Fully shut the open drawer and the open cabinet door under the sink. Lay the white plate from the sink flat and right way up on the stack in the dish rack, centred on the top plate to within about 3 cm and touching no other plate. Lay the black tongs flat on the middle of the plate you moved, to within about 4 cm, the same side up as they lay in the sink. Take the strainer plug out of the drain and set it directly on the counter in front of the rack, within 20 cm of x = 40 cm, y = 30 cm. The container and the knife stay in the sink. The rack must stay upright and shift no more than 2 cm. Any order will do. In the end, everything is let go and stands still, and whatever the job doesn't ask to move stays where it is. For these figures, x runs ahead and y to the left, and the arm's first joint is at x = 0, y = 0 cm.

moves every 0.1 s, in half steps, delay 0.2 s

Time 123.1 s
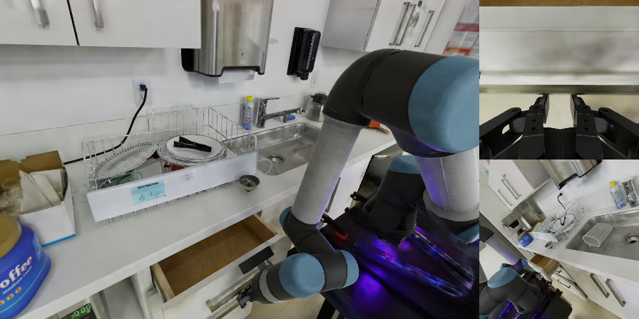C530 R519666345471588537579500561028

R480500529
R480500529
R480500529
R478500530
R482500527
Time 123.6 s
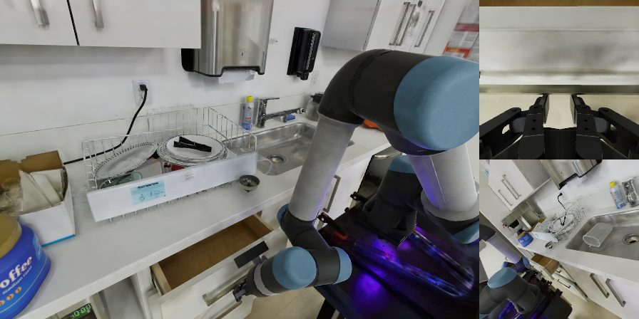C530 R516667349471588537579500561028

R482500527
R482500527
R482500527
R480500527
R480500529
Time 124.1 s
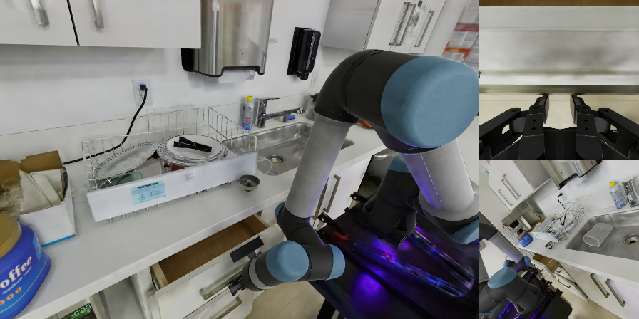C530 R514667353471588537579500561028

R480500529
R480500529
R480500529
R478500530
R478500530
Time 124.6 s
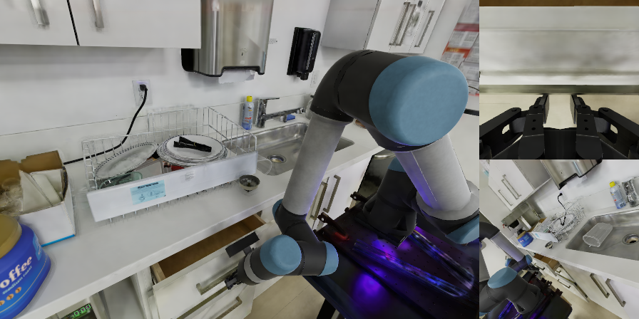C530 R511667356471588537579500561028

R478500530
R482500525
R482500525
R482500527
R480500527
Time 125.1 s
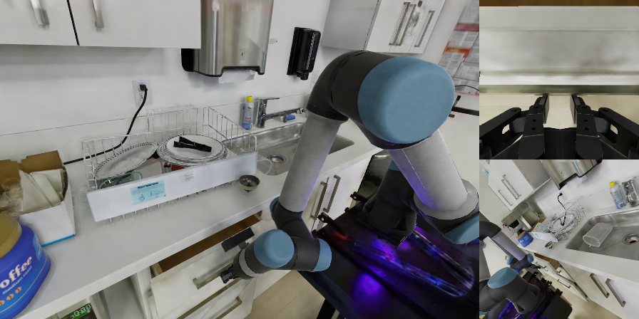C530 R508667360471588537579500561028

R480498529
R480498529
R480498529
R480500529
R478500530
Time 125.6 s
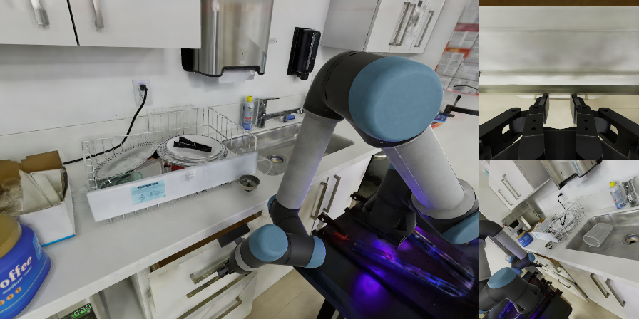C530 R505667364471588537579500561028

R478500530
R478500530
R478498530
R482498525
R482498525
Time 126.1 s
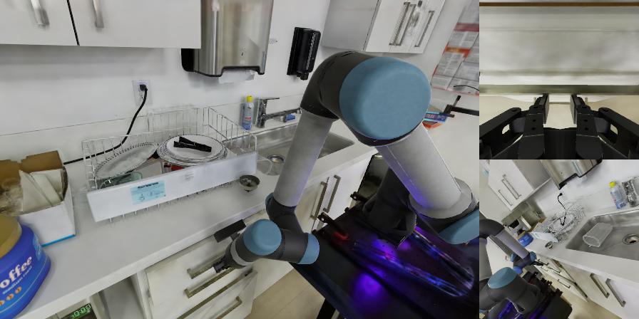C530 R502667368471588537579500561028

R482498527
R480498527
R480498527
R480498527
R482498525
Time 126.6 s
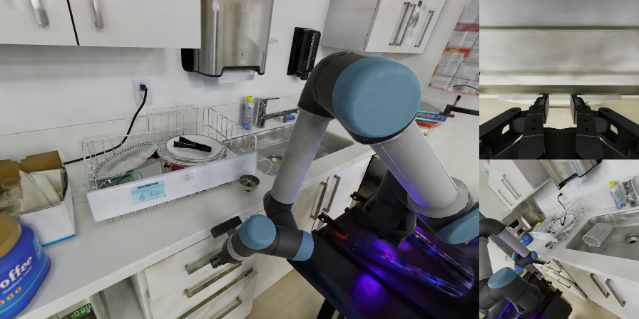C530 R499667371471588537579500561028

R485498521
R487498517
R489498515
R491498515
R491498513
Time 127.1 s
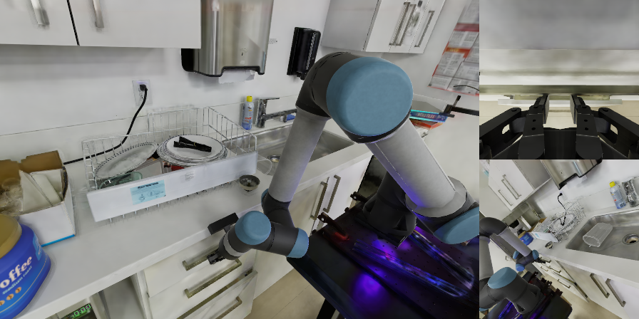C530 R497667374471588537579500561028

R491498513
R491498513
R491498513
R491498513
R493498512
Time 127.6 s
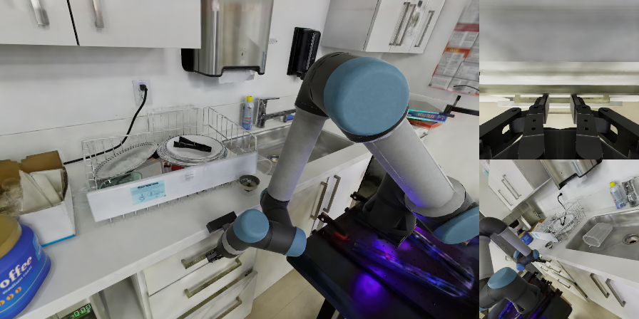C530 R496667376471588537579500561028

R493498510
R493498510
R500500500
hold
hold
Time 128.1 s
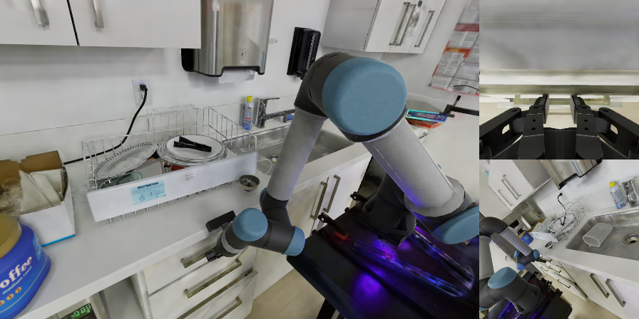C530 R495667376471588537579500561028

hold
hold
hold
R517462479500500500540
R533426456500500500540
R544384443500500500540
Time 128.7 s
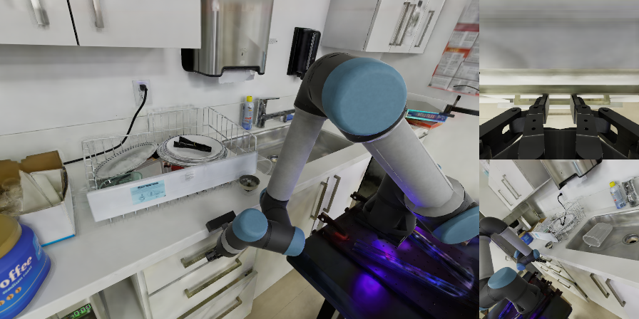C530 R496667376471588537579500561028

R548352437500500500540
R546330441500500500540
R533362456500500500529
R532356462500500500518
R522394474500498500517
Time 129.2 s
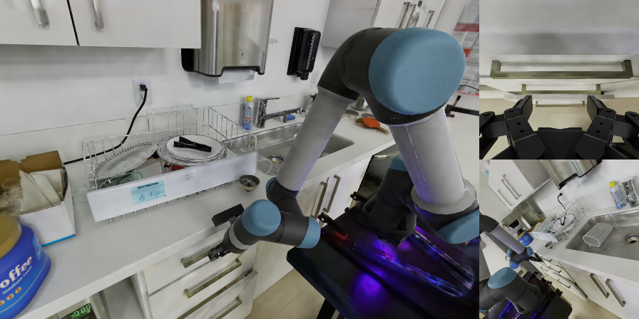C530 R501651369472588538580499561068

R515422483498498500505
R509450489
R506470494
R504482496
R502486498
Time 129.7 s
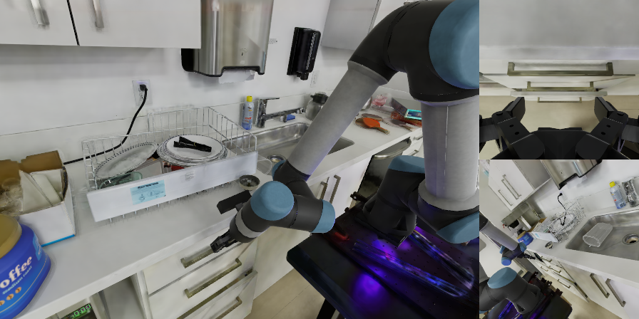C530 R504638365472589537579499561085

R502490498
R500494498
R500496500
hold
hold
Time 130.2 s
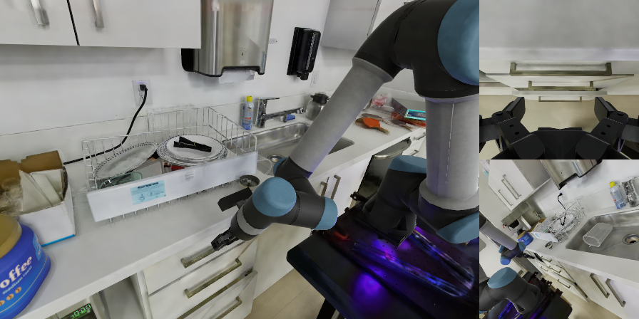C530 R505636365472589537579500561085

hold
hold
hold
hold
hold
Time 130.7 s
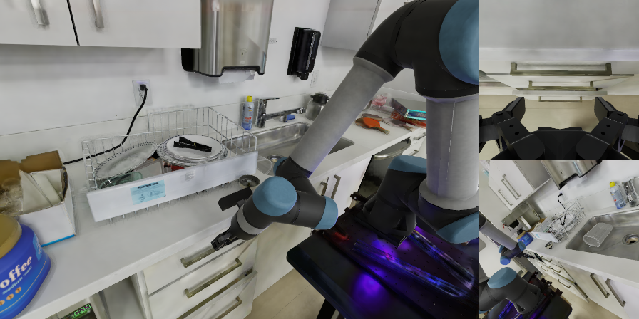C530 R505635365472589537579500561085

hold
hold
hold
hold
hold
